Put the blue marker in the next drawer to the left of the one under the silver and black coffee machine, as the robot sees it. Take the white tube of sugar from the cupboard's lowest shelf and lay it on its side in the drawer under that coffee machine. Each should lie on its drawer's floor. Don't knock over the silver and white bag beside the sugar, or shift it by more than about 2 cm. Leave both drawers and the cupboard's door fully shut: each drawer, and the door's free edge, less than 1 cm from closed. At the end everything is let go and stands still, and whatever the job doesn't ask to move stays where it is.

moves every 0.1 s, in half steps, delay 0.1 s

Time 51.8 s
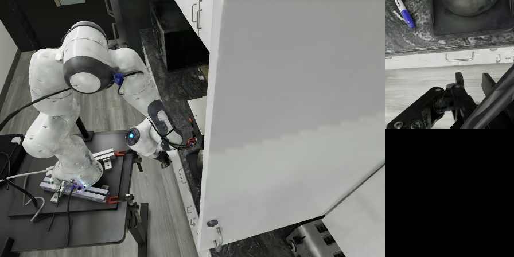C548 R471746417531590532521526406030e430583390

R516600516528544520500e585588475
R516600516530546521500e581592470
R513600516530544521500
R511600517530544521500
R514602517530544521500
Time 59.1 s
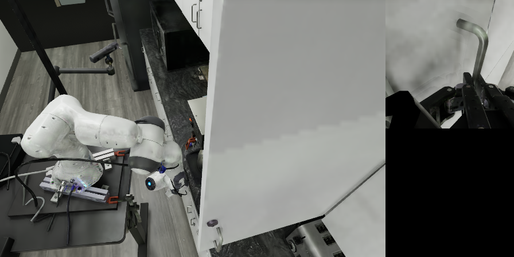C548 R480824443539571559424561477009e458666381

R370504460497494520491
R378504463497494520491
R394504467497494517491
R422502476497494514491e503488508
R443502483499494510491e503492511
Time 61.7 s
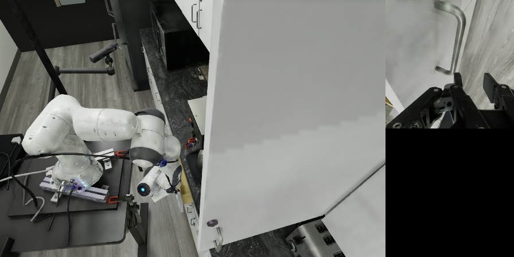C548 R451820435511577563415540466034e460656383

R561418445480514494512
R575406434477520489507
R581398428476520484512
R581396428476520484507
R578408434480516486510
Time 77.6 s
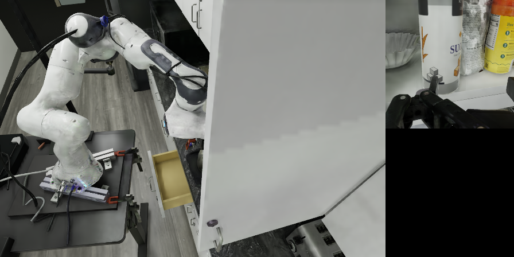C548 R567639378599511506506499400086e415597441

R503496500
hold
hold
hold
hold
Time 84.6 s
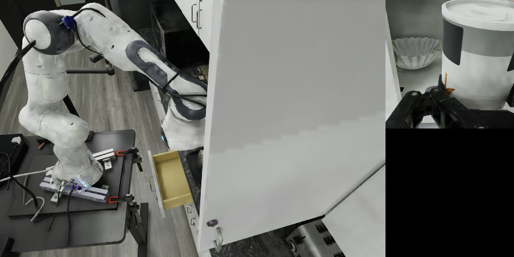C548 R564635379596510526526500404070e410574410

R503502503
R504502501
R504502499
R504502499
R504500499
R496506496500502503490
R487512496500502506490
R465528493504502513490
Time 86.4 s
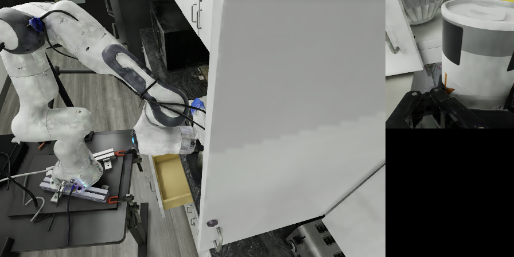C548 R539654377591532526522518404070e395568405

R425532493508504525490
R441520494506504520490
R436520493506504520490
R432522491506504520490
R422530490508504523490
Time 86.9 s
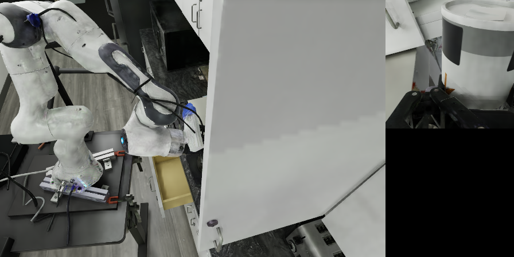C548 R527662377586543527518525405070e391569411

R441518489506504517490
R438520489507506518490e470518558
R435522489507506521490e470520558
R424530489507506524490
R441518489504506518490
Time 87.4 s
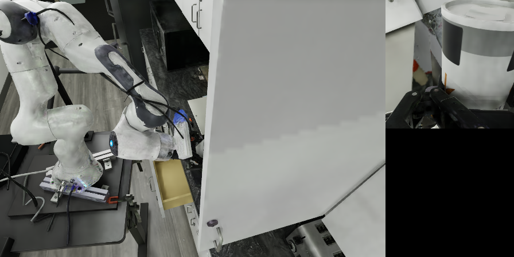C548 R515671376580552529513533406070e387570416

R442524493506508517490
R442530496507512518490
R436540498508512523490
R436548501510516524490
R441554506510518524490
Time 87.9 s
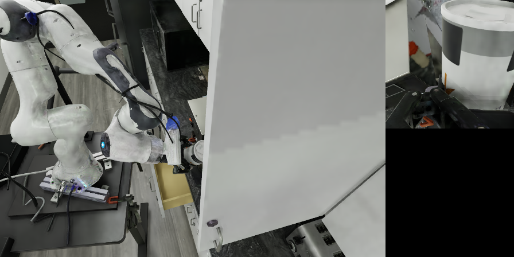C548 R503680377574560530505539408070e384572420

R445558507507520524490
R450564510506522523490
R456566513506526523490
R460570514506526523490
R475548506503522517490
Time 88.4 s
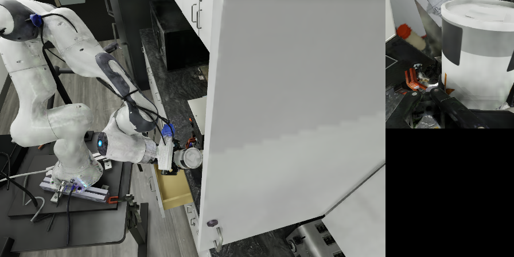C548 R492694382567568528491546411070e382572421

R476550504504522516490
R476556504506524517490
R469568508508526520490
R477554503506522517490
R476556501506522517490
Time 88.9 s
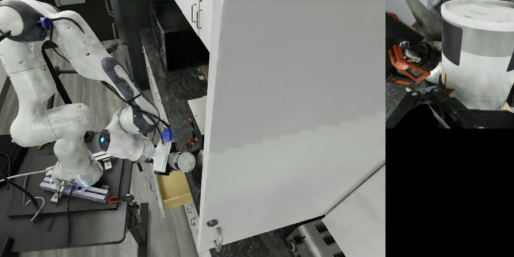C548 R485705388562574525478548415070e385572419

R475560500506524517490
R472570506507528521490
R483552500504522516490
R486552503506520514490
R484556504506520514490e567504465
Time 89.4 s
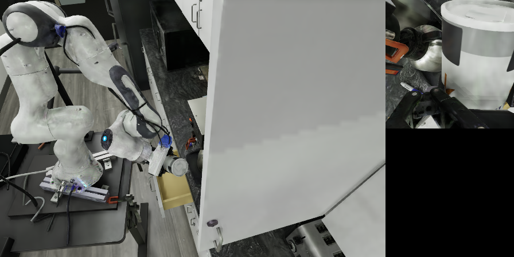C548 R478718392556580523463549421070e393571414

R476568507506522520490e565520509
R482550499503518514490
R479554501503520517490
R476564504504522518490
R469580508504524521490
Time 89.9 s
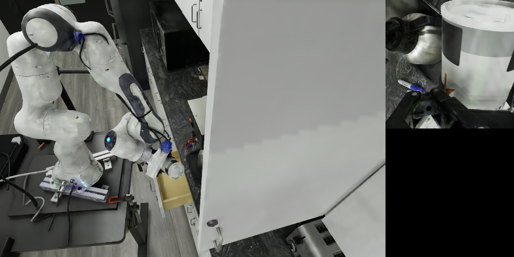C548 R473728397551583523451550428070e402573415

R469592511503526525490
R470598510503526528490e556576593
R475598511503526528490e558576581
R483596514504528527490
R491594517504528524490
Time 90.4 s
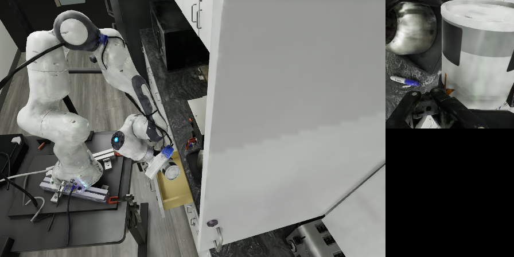C548 R468742406542588524437547438070e409583428

R493594521506528525490
R496594524504528527490
R496596527504528527490
R496596527504526527490
R493574507500520523490e552556513
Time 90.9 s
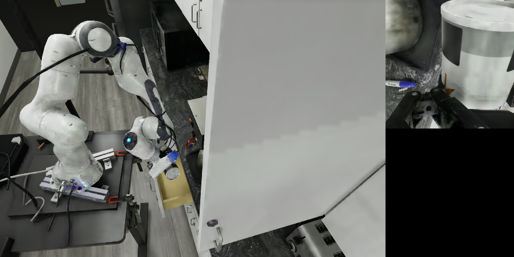C548 R468756417533590527424543451070e416594437

R492574506500520523490e554554506
R492572503501522524490
R493570507501522524490
R490562501499518521490
R486558497496516521490
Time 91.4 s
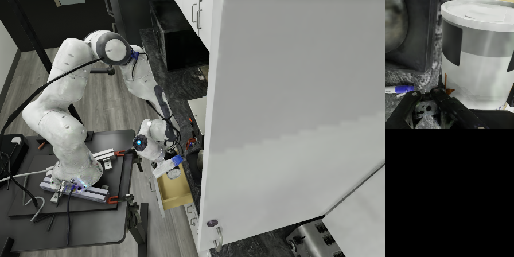C548 R470768425527591530416538461070e424603440

R482552493496514521490e544534485
R482546490496512518490e545528477
R484540487496512516490
R484534482494512514490
R482528479494510514490
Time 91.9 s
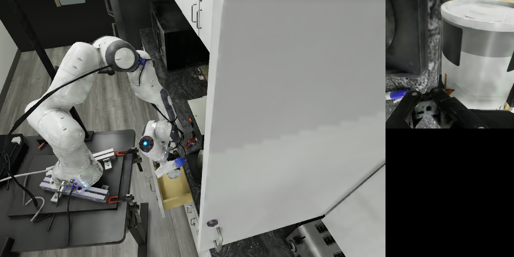C548 R471775430523592531412533467070e429608439

R479528482494508514490e537512472
R477528483494508514490e538512468
R477528483494508514490
R480524477493506513490
R477520475493504510490
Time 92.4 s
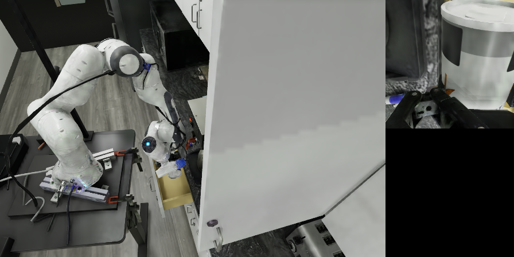C548 R471778432521592532410531470070e433610436

R475516474493504510490e518506482
R472514474493504510490e517504483
R473512473493504510490
R475512472491502508490
R479510476493502507490
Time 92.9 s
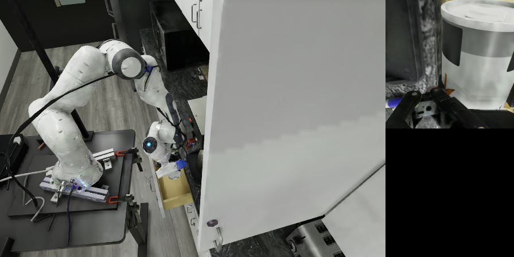C548 R470779431520593531409529471070e435611434

R484506484496500504490
R490504493
R494500500
hold
hold
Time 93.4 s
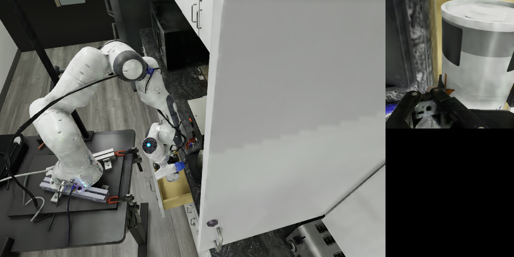C548 R468780429517594529408526471070e436612433

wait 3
R500506506
R499512510
R497534523
R496556535e516550516
R496578547e520572523
R496594549
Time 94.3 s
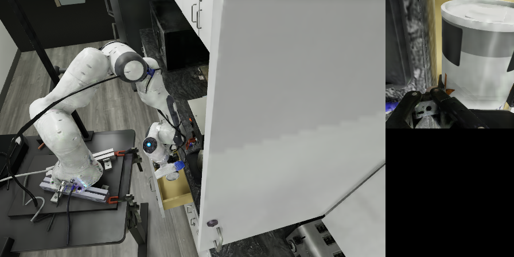C548 R467783432517594530408526471070e437614434

R500578531
R504580521
R506582514
R508590511
R507596507
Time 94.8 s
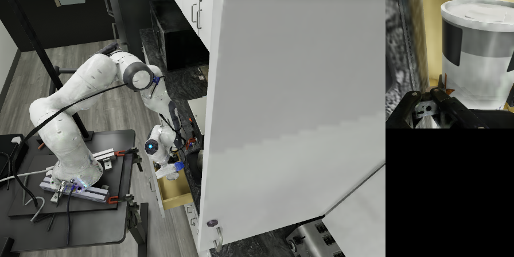C548 R466795439516594530408525471070e439626438

R506600503
R504602501
R504594499
R504586501e507586501
R504572501e504572499
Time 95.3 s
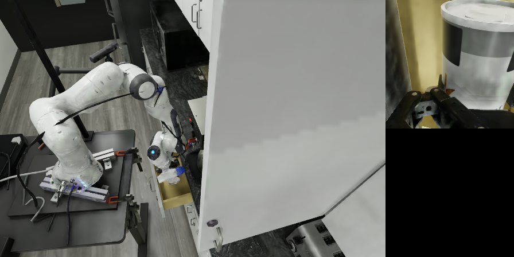C548 R467810439516594529408525471070e441639440

R504560501
R504550499
R504544496
R504538496
R503532494
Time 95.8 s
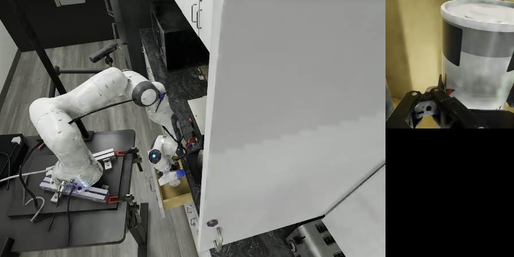C548 R467818440516594529408525470070e441648440

R503524494
R500518494
R500516494
R499514493
R499514493499504499514
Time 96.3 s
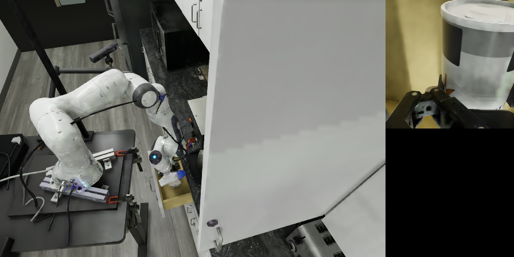C548 R468820440517594529408526470070e441650440

R499512493499502499512
R497508494500502500512
R500504497500500500507
hold
R497504500
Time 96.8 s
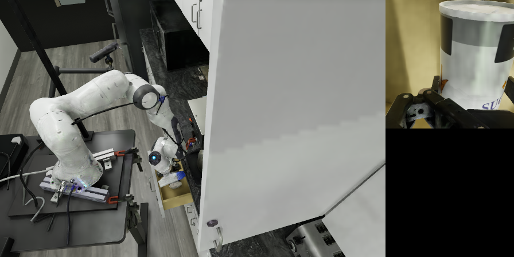C548 R468821440518594529408526471082e441651439

R494504500
R494504500
R496504499
R497502497
hold
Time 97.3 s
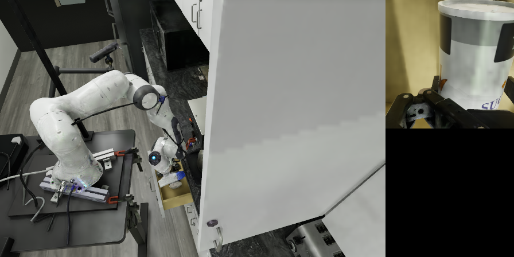C548 R468821440517594529408526471082e441651439

R499494499
R497484497
R494460497
R493438496
R487406496
R486382497
R482364493
R476356490501498501500
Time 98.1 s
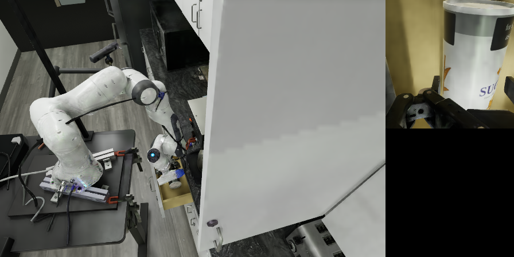C548 R467813439517594528408525471082e441643439

R459376467501486504484
R445398448504476507484
R452430455504480507486
R451452448507476507477
R446468443510470510481
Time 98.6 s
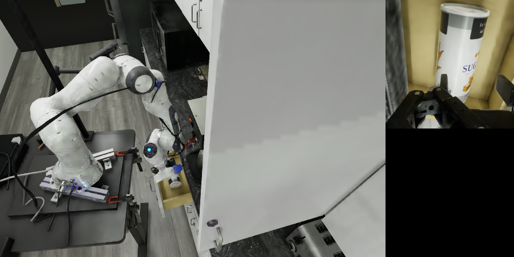C548 R461798432512595527410522462064e441628436

R446474446510468510483
R444476441510468510473
R441476438510466510480
R445476448510468510483
R442478445510466510475e516484468
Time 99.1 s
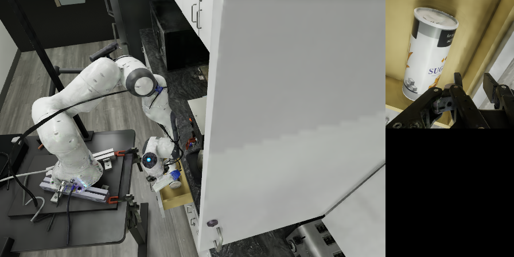C548 R451797420500595530419517444030e444626431

R439480442508464511482e517490469
R445482450510468510485
R452496457508466506486
R455510463508460503492
R462532479507456496494
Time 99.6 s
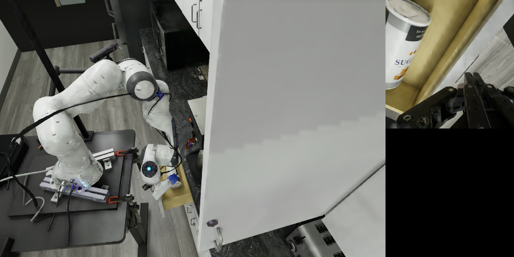C548 R443797409489595530433515428003e447627427

R469548491504452490500
R480560500503452486500
R487566504503452483500
R499560507503458483500
R507550507503464483500
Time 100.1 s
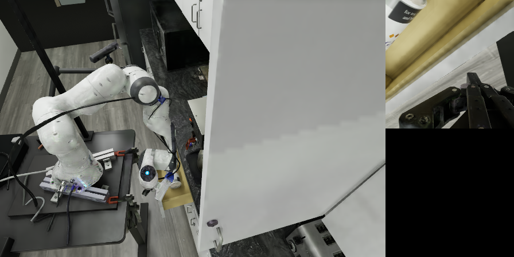C548 R439805407487595528458520411000e447636430

R524532507503476486500
R538516510504486487500
R555504516509490483500
R565498520511492477500
R581496524514492469500
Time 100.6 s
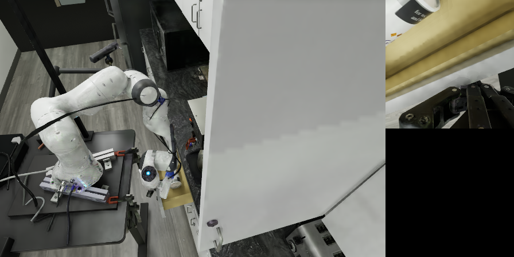C548 R442811408492596527474524406000e445643435

R602494531517490460500e500500500
R619494537518488453500e501502499
R629492541520486449500
R633490543521486448500
R630490543521486448500
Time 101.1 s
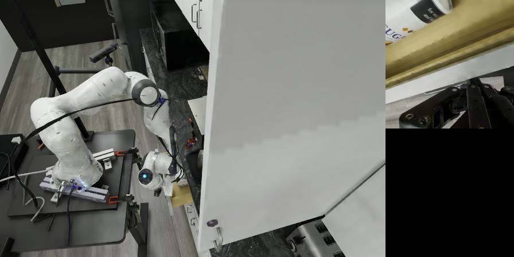C548 R456812412511593534488535407000e445644435

R627488543521486448500
R623488541521486451500
R593488531517490463500e516514479
R585488528516490468500e520514472
R576488526516492470500
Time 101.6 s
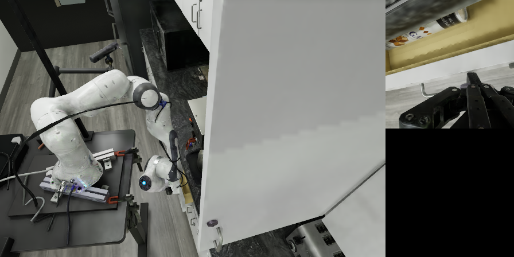C548 R474812418532584544508544411000e446648433

R573488526516494470500
R561488524513496476500
R555488521511496480500e520504466
R549488521511496483500e523500463
R547488521513498484500
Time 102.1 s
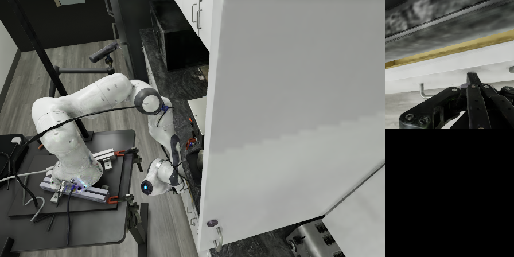C548 R482812420541577549519546413000e448651430

R545486520513498484500
R541486518511498486500
R534486517510498490500e517498469
R532486518510498490500e517496466
R534486517510500490500
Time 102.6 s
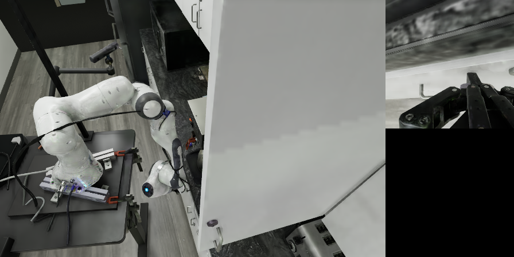C548 R487812421545573552524546415000e451652425

R531486517511500492500
R525486517508498494500
R520486514510498496500e509494480
R517486514508498497500e509494483
R514486514508498497500
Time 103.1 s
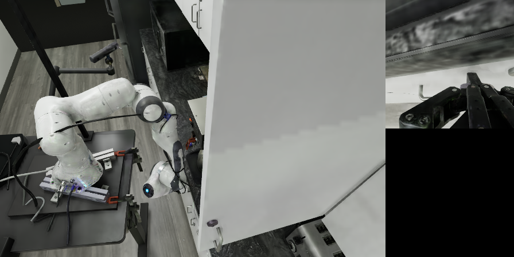C548 R489812422547571553525546415000e452652422

R513486513508498497500
R513486513507500499500
R510488513
R507490510
R507490510
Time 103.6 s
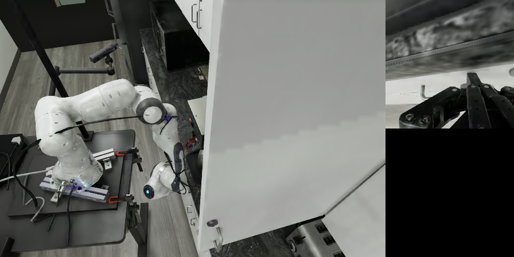C548 R490811422547569554526548416000e453651420

R507490510
R507490510
R499488507499500501500
R490486504496502501500
R472478497486504506500
R452470489476508510500e493436516
R442446473470508513500e491406514
R434422462469506514500
R446386446473504510500
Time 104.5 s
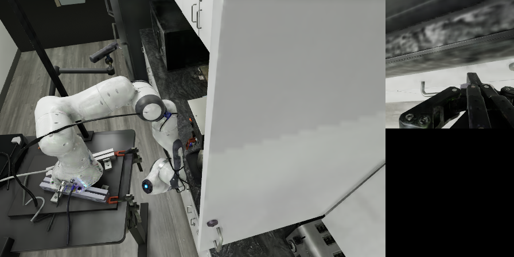C548 R487809422546574548523542412000e453645421

R459362436479502507500
R466344432482500504500e472334480
R468336431484498504500e463328469
R466332432487496504500
R466332432489496503500
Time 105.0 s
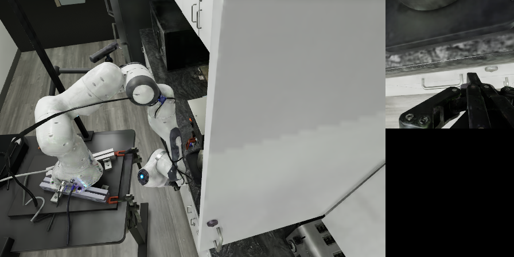C548 R486787412546579540523533408000e450623418

R469338426490496501500
R469346424493496499500
R473364408496496496500
R478378395500494492500
R483390384500494489500
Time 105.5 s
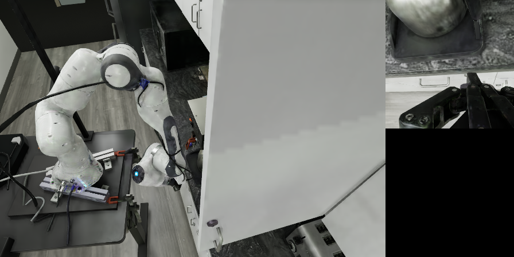C548 R487761397546580539528528408000e442600408

R489398381504492484500
R493400383506492483500e458434407
R495404387507490484500e456442408
R497404390507490484500
R503404393507490482500
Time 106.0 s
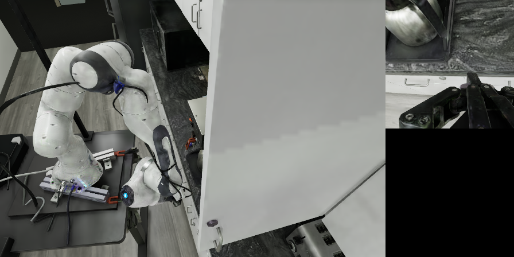C548 R490744371551575543537526411000e437589392

R509406393507490482500
R511410395506490483500
R514412395506490483500
R517414395507490484500
R524416397507488484500
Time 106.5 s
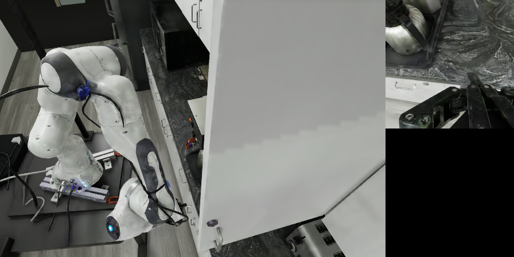C548 R493727347557567548546522414000e431585378

R530418397507486484500
R538420397509486483500
R544426397509484486500e514530438
R547434397510482487500e524542434
R550440397509480489500
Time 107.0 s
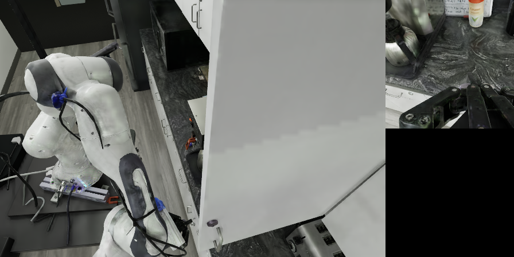C548 R499708324562556554557516419000e429585367

R554442398510480490500
R558446400510480490500
R561446400510478490500
R562448398510478490500
R562442407510478490500
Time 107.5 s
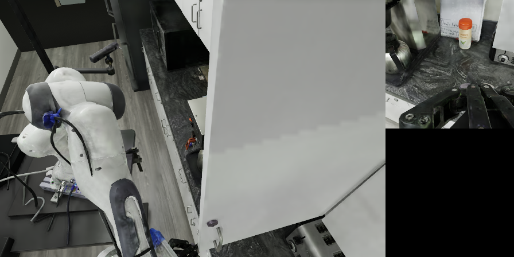C548 R508691302564546562567508426000e431594353

R565438415510478490500
R569424442510482493500
R575410462510484493500
R569416496507488496500e497530469
R559424520506490497500e497508489
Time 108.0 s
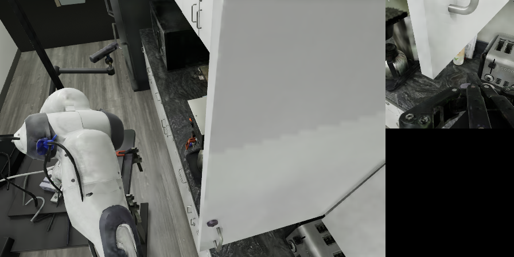C548 R516674286562538569574501433000e430603340

R540454548506494500500
R518474569507496501500
R503490591507498504500
R491498607507500504500
R488502622503502503500
